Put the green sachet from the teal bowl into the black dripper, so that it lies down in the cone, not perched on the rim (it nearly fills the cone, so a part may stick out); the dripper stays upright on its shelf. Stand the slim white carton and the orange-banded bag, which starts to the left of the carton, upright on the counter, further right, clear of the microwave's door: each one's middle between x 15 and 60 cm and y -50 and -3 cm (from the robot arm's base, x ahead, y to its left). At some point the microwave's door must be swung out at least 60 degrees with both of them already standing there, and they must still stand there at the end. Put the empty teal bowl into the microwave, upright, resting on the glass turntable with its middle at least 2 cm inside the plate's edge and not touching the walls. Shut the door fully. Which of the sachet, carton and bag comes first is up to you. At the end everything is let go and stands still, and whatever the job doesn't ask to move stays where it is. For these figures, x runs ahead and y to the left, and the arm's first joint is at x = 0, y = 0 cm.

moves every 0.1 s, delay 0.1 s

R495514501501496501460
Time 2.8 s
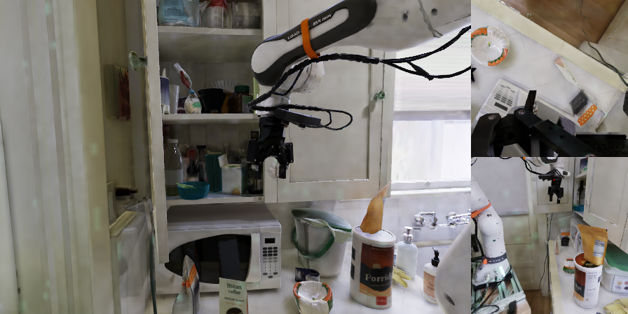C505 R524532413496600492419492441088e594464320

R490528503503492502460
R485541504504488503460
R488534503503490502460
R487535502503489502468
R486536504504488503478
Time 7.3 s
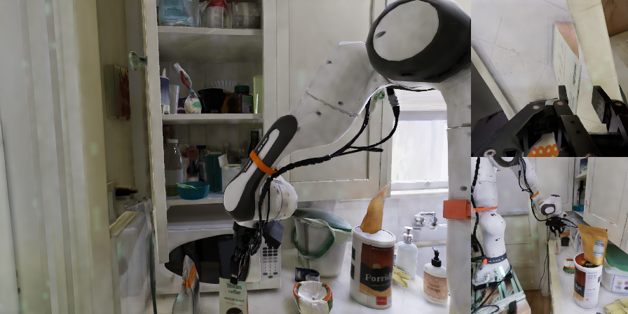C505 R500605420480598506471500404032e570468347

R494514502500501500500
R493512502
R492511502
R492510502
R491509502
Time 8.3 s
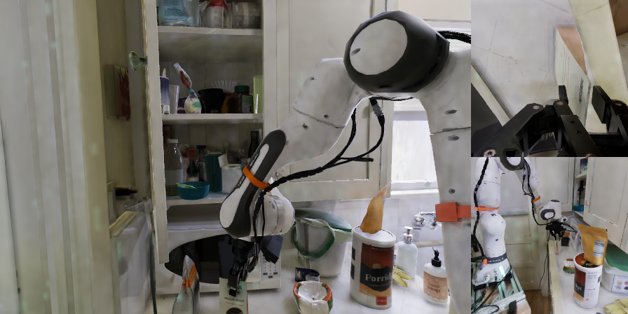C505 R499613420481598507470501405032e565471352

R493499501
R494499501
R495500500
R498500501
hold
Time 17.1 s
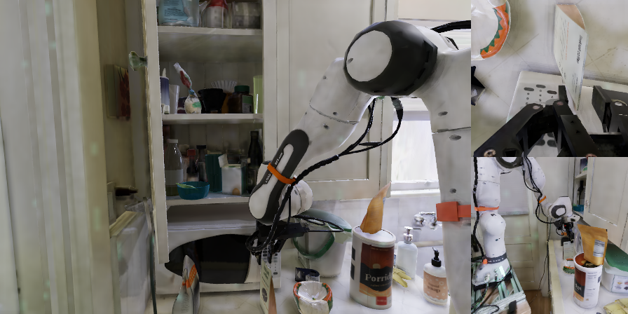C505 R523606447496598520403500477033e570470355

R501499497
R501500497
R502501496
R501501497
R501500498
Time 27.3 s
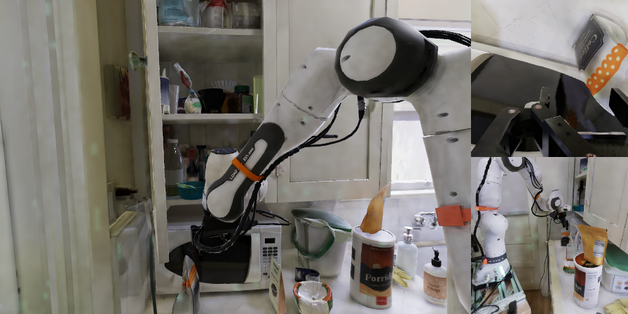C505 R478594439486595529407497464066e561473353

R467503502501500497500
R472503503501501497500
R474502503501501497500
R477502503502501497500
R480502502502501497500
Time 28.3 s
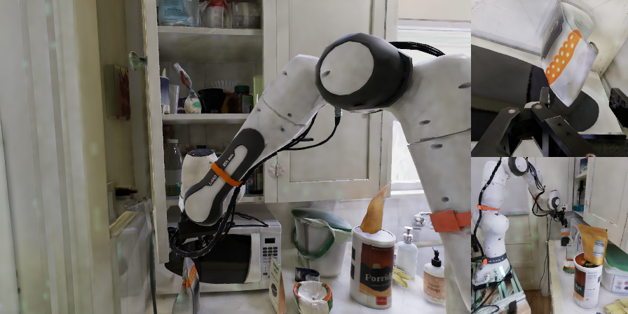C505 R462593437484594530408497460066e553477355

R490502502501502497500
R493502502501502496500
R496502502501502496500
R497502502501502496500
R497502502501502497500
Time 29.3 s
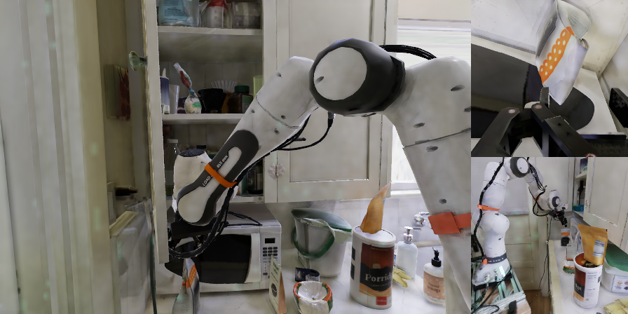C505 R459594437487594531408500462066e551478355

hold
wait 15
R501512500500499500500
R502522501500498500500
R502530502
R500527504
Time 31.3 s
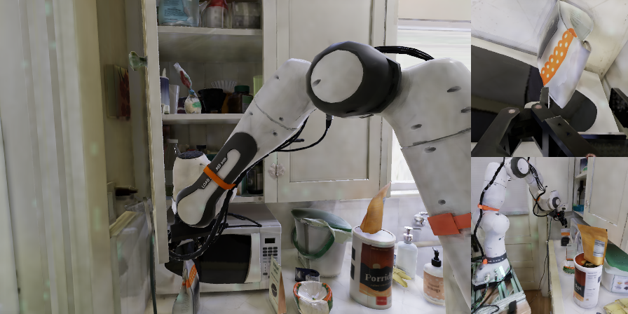C505 R460596437488594531408501462066e550479356

R499526506501497502500
R498523507502497502500
R499521507502497502500
R499519506501497502500
R499517506501497502500
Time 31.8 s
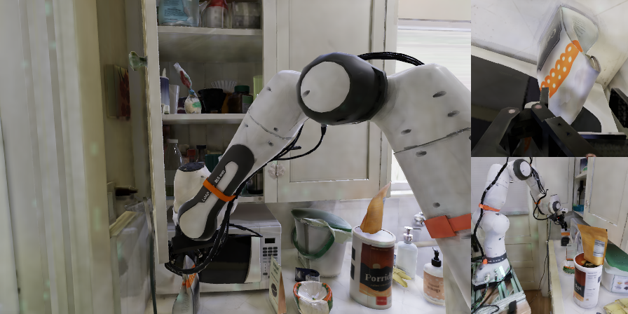C505 R460604437488594530408501461066e547482358

R499516506501497502500
R499515506501497502500
R499515506501498502500
R500514506
R500511506
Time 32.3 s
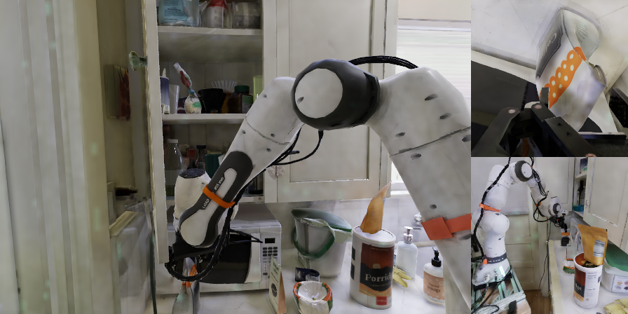C505 R460608437487594530409501460066e545484359

R499508506
R499506506
R499504506
R499504506
R499504506
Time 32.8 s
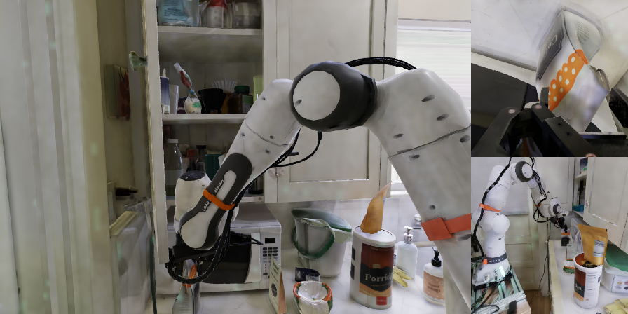C505 R460609438487594530409501460066e544484359

R500505505
R500504502
R499503500
R499501498
R499499498
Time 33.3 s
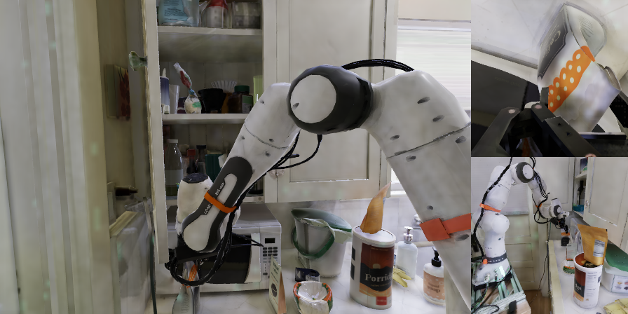C505 R460611439486594531409500458066e544485360

R499499498
hold
hold
hold
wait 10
R501498500500500499460
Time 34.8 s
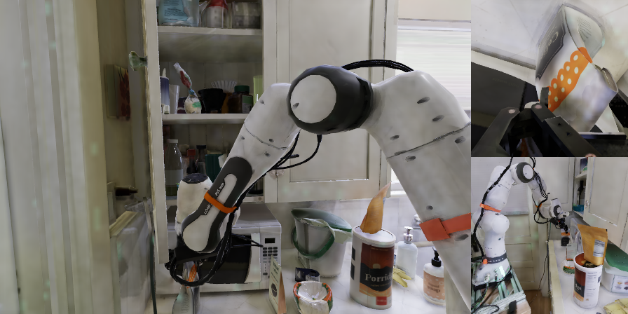C505 R459611439485594531409500458066e544485360

R501499500500500499460
R501499500500500499460
R501500499500500499460
R501500499500500499460
R501500499500500499468
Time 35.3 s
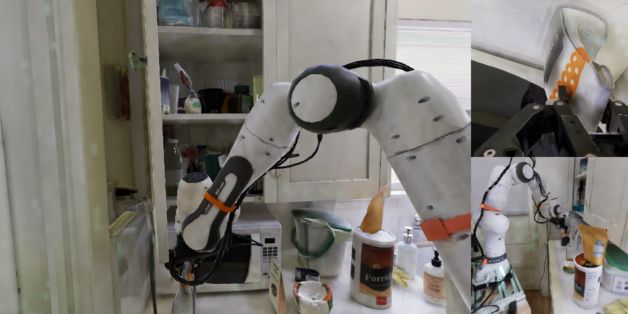C505 R459610439485594531409500458028e544485360

R503484498499500499476
R504468498499500500479
R516462493499501500479
R528461489499502501479
R533470486
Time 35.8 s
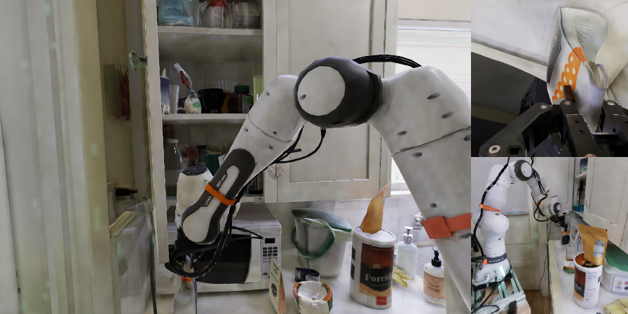C505 R461604439487594531409501458021e547482358

R541479483498503500490
R545485481498503500490
R548488481499503500490
R539489485
R539488486500503501490
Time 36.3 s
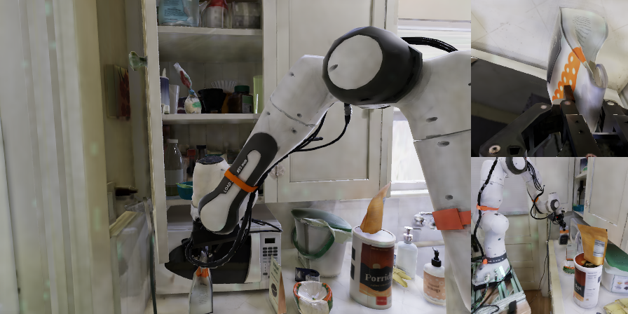C505 R475599434489595529408501461021e557474353

R539487486500504502490
R543487485500504503490
R535487488501504503490
R536486487501504503490
R537486487501504504490
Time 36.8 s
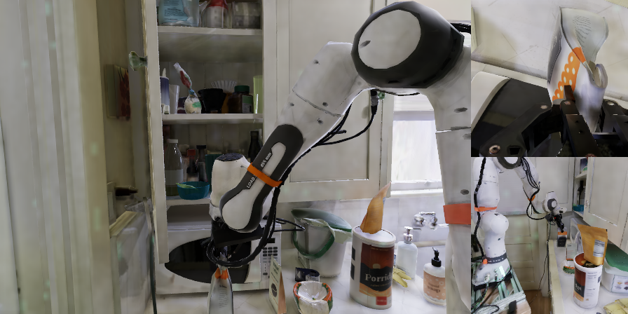C505 R490597429492596528407503464021e567469348

R541486485501504504490
R533487489501504504490
R534486488501504504490
R535486488501504504490
R540486486501505504490
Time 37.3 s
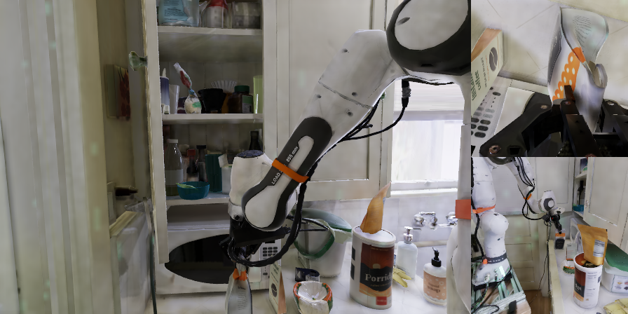C505 R504596424493596527406503467021e577466342

R533487490502504504490
R535486490501504503490
R537485491501505503490
R542485491501506503490
R534486493501505503490
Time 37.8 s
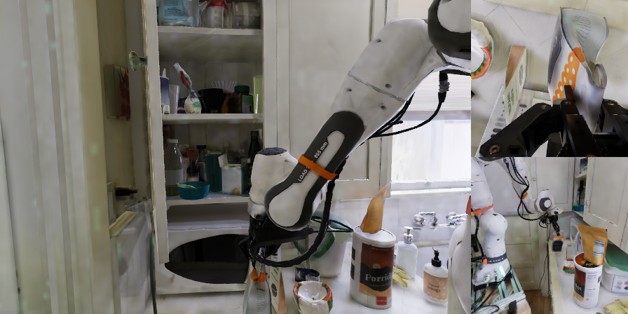C505 R519594420494596526404502472021e588464335

R537486495500506503490
R539485497500506502490
R545485498499507502490
R535486500500505502490
R536486502500506502490
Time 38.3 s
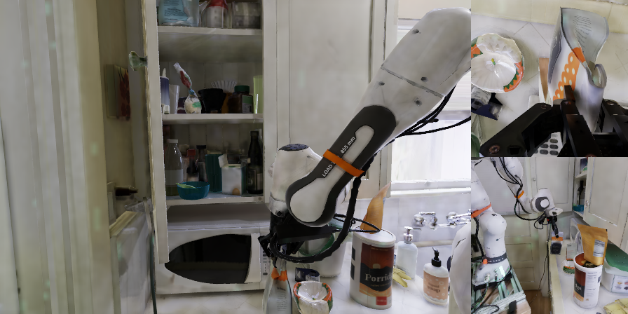C505 R532592418496597525402501479020e596464328

R539486503500507502490
R545486505500508502490
R536487505500506502490
R537487506500506502490
R538487508500506502490
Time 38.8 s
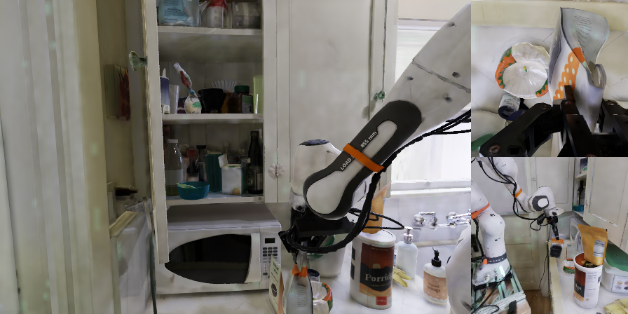C505 R547590419498597523401501488020e603465322

R544487510500507501490
R535488509500506501490
R535489511501506502490
R537490513501506502490
R543491515501507502490
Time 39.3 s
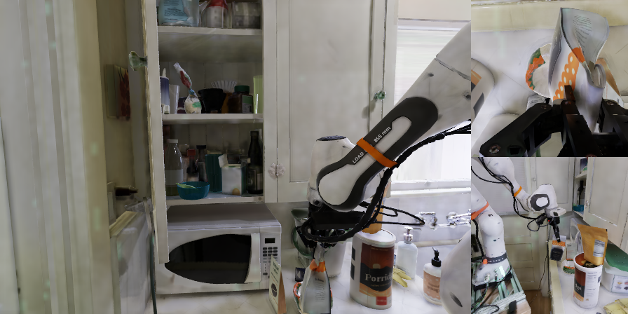C505 R560588422500598522400501496020e606466317

R535491513501505501490
R536491516501505501490
R537491520501505501490e507502500
R543490524502506501490e506501504
R536491522502505501490
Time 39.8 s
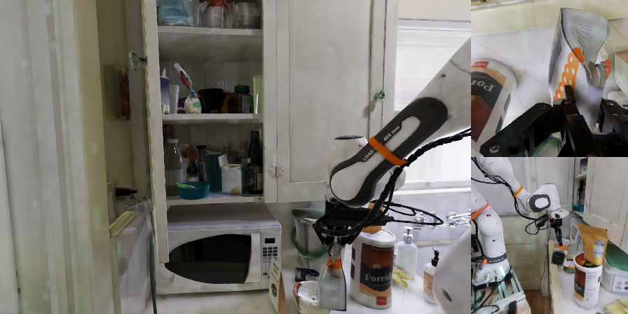C505 R574588426501598521400501503020e608467315

R537492523501505500490
R539494525501505500490
R545495528501506499490
R542510527501506499490
R537523525501505499490
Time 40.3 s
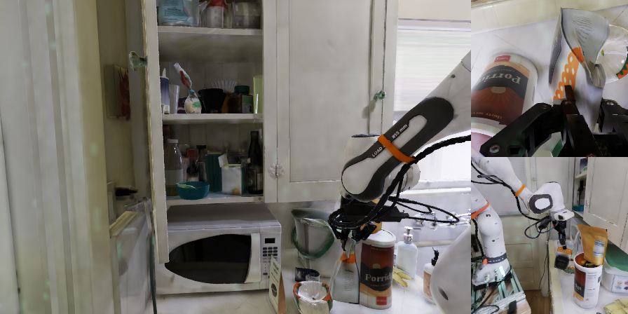C505 R587587431501598521400499510020e609467317

R525525522501503499490
R516531519
R508531518
R503530517
R501528515
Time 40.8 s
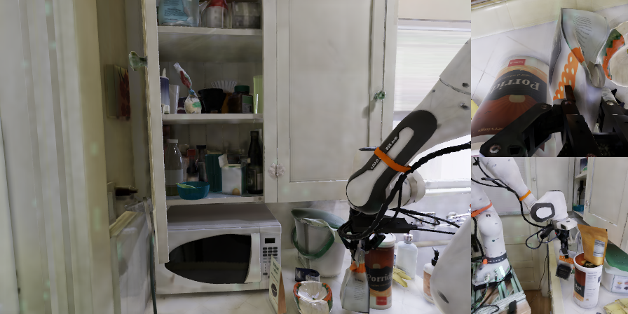C505 R595597433503598520401501513020e604465327

R501522514
R502517513503501501490
R503514513503501501490
R503511512503501501490
R503509512503501501490
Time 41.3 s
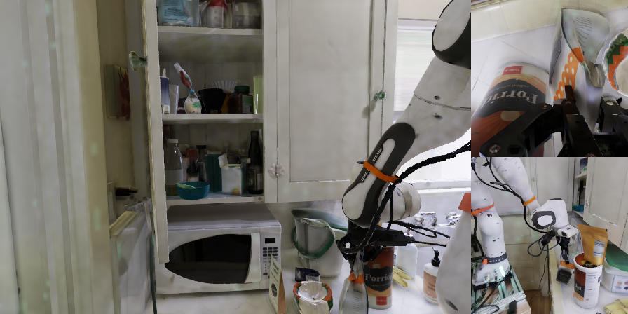C505 R594605434503598519401501513020e599465337

R502508512504501500490
R502508512504501500490
R502508511504501500490
R503506511503501501490
R503504510
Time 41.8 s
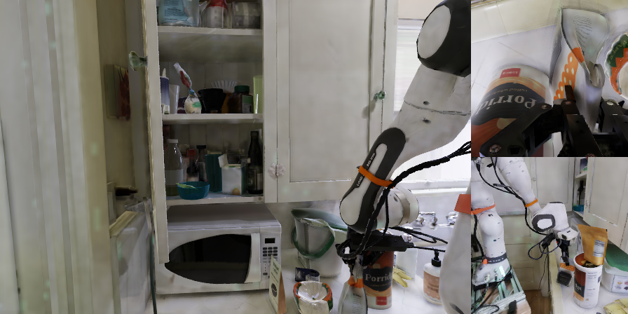C505 R594608434503598520401501513020e597465341

R503504509
R502504509
R502504508
R502504508
R502504508
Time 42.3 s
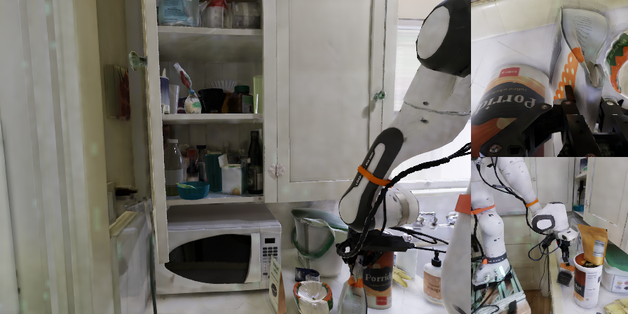C505 R594608435502598520401499512020e597465341

R502504508
R502504508502501499540
R502504508502501499540
R502481508502501499540
R503456508502501499532
R497440508503501500522
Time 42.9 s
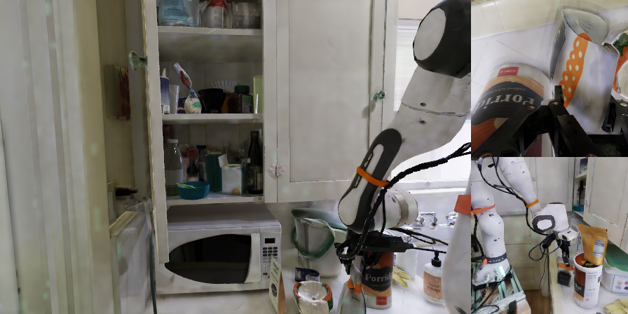C505 R594608435503598521401500512045e597465340

R490431506503501501513
R477444503504500501500
R467461501504500501500
R462478500504499500500
R460489500504499499500
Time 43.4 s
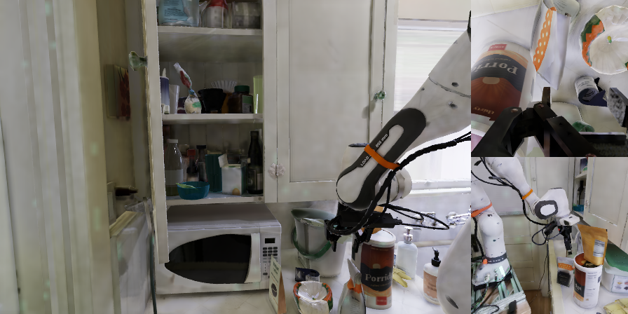C505 R585592438501597524400499509062e604465328

R458495500504499498500
R455496503505498499500
R468497504504499499500
R468498506504499499500
R466498508504499499500
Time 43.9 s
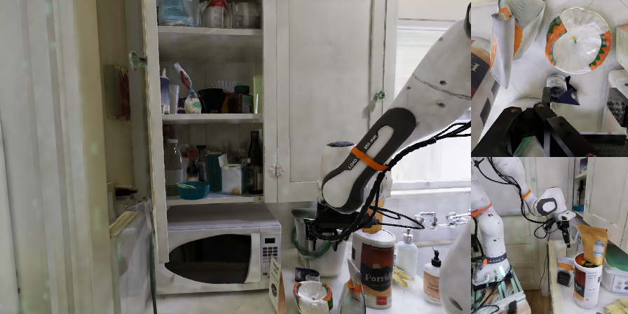C505 R569591437500596528400499505062e601464329

R459497509505499499500
R469497509504500499500
R467497511505499499500
R465496513505499499500
R458496514506499499500
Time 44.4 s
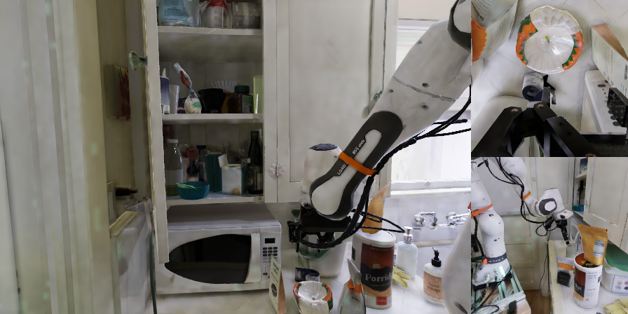C505 R555591437499595531400499501062e596464332

R467496513504499499500
R465497513504499499500
R463497514505499499500
R457497515506499499500
R466497513505499499500
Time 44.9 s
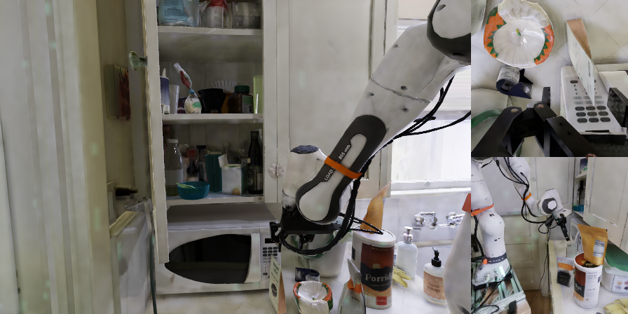C505 R541592438498594535400499497062e590464336

R465501516504500499500
R464504519505500500500
R462505520505499500500
R463514525505500500500
R467522530505500500500
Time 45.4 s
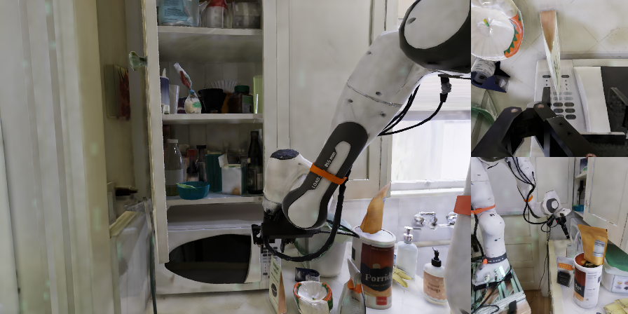C505 R526594440497592539400500493062e581466344

R470527533505501500500
R477528535504501500500
R482525534503501500500
R486520532503501500500
R490514528503502501500
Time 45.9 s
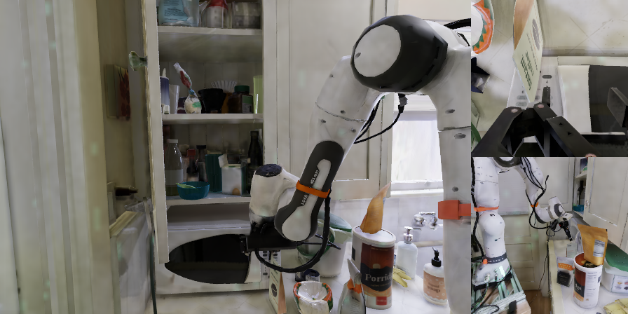C505 R519604447497591541400501493062e572470354

R494509526503502501500
R496506523503501501500
R497503521503501501500
R498502519
R498502518
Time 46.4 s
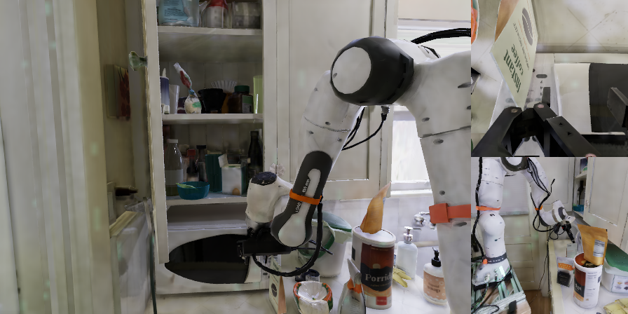C505 R517609452497591542400500493062e567474360

R499502517
R499502517
R499500515
R499497513
R499496511
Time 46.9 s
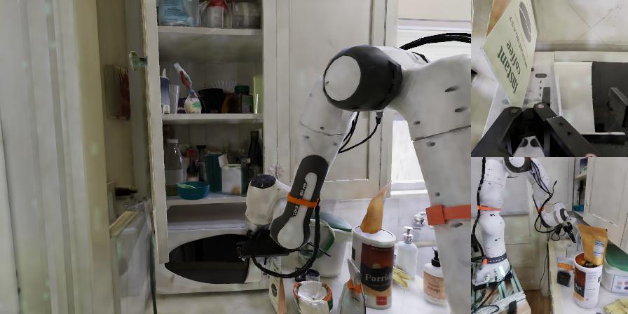C505 R516611455497591542400500493062e565475363

R499494510
R500494510
R500494510
R500495508
R501497505
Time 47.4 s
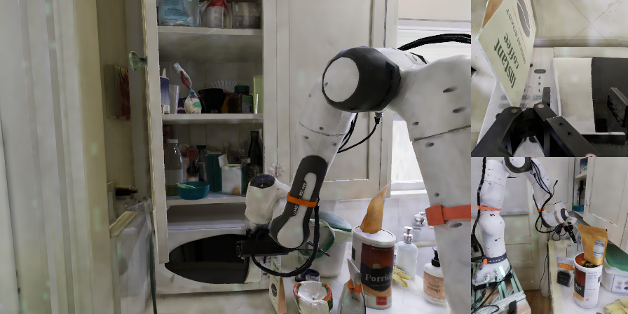C505 R516611456497590543400500493062e564476363

R501499503
hold
hold
hold
R500500500500500500460
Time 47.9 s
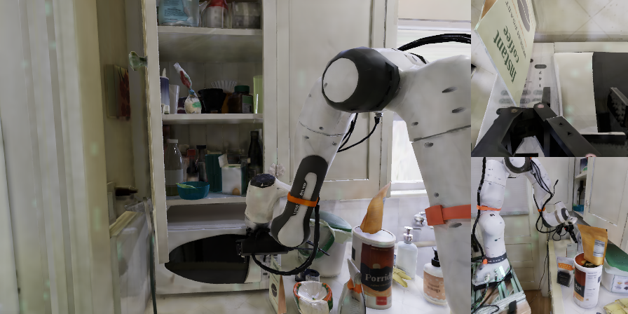C505 R516610458497590544400500494062e564476363

R499500499500500500460
R499500499500500500460
R499500499500500500460
R499500493500502500460
R499500487500504500460
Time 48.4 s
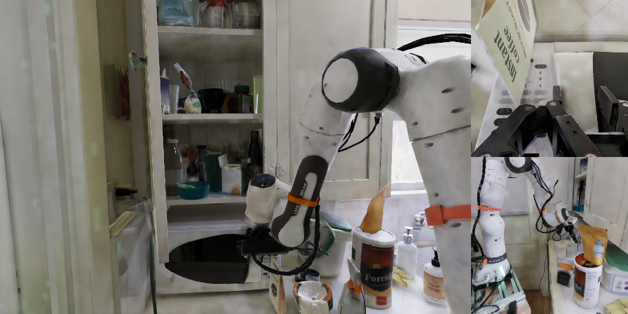C505 R516610458497590544400500494043e565476363

R498500472499509500460
R496500458499514500490
R496500460499513499490
R494500453499514499490
R491500451499515500490
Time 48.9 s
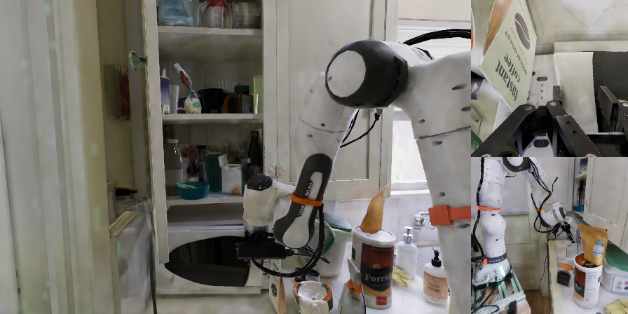C505 R516610451501589545400500503043e565474360

R490500449499515500490
R490500457499512500490
R490500462499511500490
R489500466499509500490
R489500468499508500490
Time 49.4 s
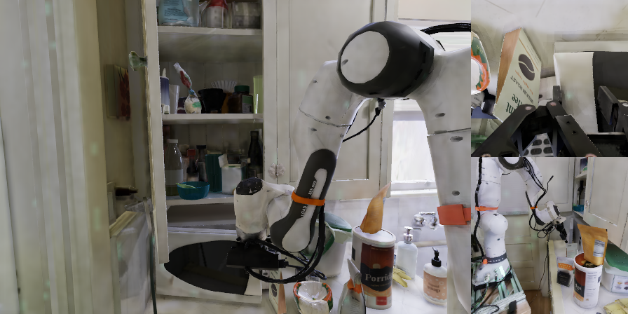C505 R515610439508590544402500518043e566471354

R489500470499508500490
R489500472499507500490
R490501475499506500490
R490501477498505500490
R490501478498505500490
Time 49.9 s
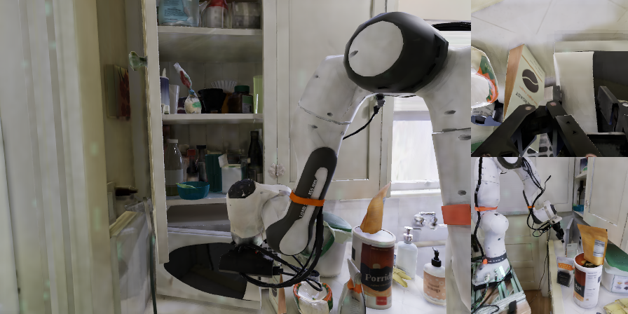C505 R513610433511589544403500525043e566470351

R490501478498505500490
R491501478499504500490
R492501481499503500490
R492501484
R493501486
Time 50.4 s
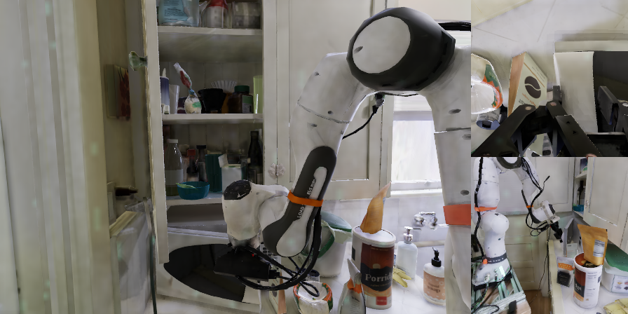C505 R512610430513589543404500529043e566470350

R493501487
R493501487
R493501487
R494501487
R493501487
R493500487498501501519
R494500487498501501519
R494478484498499501519
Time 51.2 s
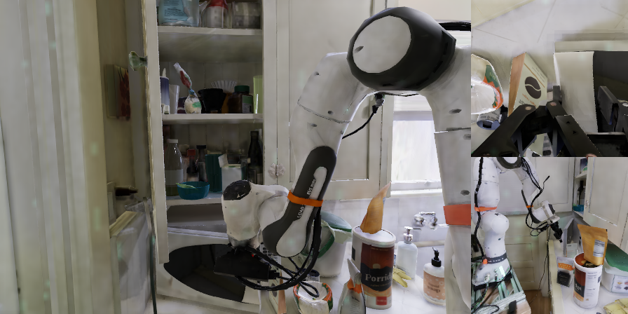C505 R512610429513589543404500529047e567470349

R496455483498496500512
R504433487499495499500
R513419489499496498500
R519414490499497499500
R523417488498497499500
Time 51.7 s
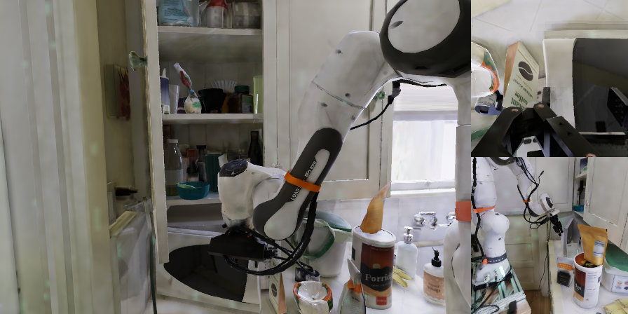C505 R508594429511589544404498527062e575466343

R527435499498496498500
R529452511497496498500
R530475524497495498500
R530491534497495498500
R528500540497495497500
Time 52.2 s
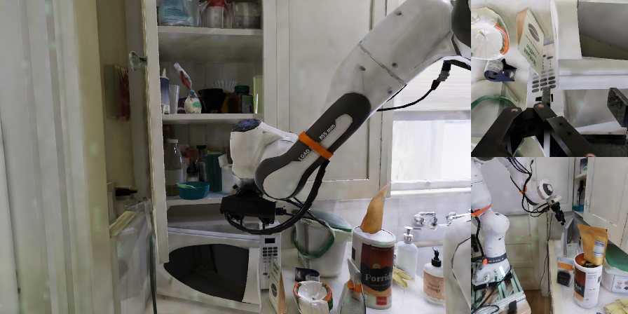C505 R515572434509589545403498524062e590464334

R518503530497496498500
R514507533497495499500
R512509536498495499500
R513510537498495499500
R511523529498496499500
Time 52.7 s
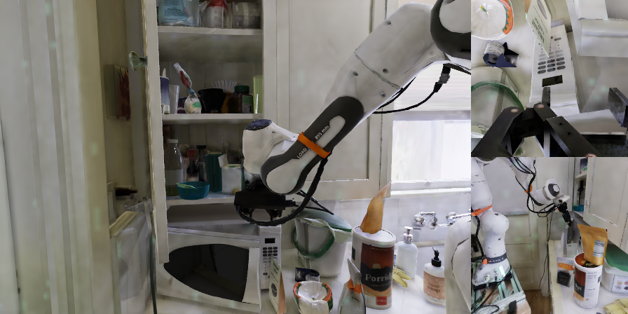C505 R522572446508589544402499520062e588464338

R507536518498496499500
R504533509498497499500
R501530497499498499500
R500525487
R498516475500498499500
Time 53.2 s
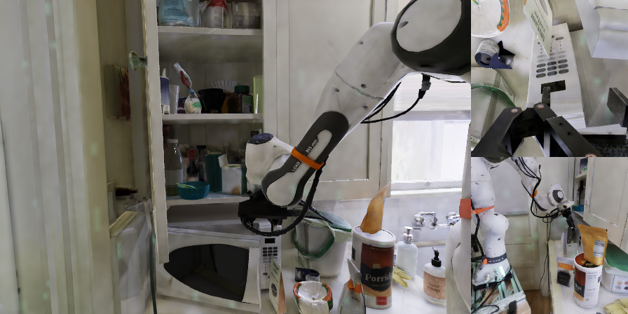C505 R522582451507590544402499518062e581465344

R495510465
R492504456500495500500
R491499450501493500500
R495496456501494501500
R494495453501492501500
